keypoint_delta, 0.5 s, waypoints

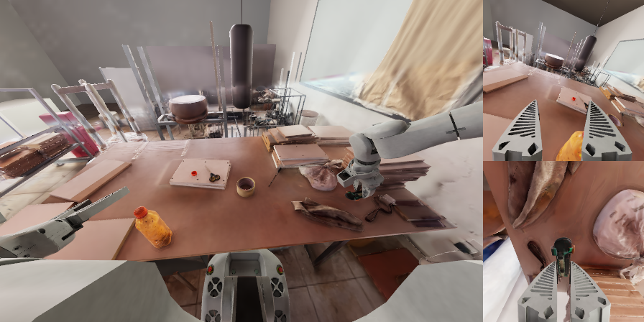R 548 499 390, 48 87 9, -18 0 98, 32. L -387 322 235, 2 35 94, 94 -32 10, 119. Base. Camera 566, 0 63 78, 100 0 0

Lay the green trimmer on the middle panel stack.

R385441521453518542450520474 L500500500505499500496502500 B500500500
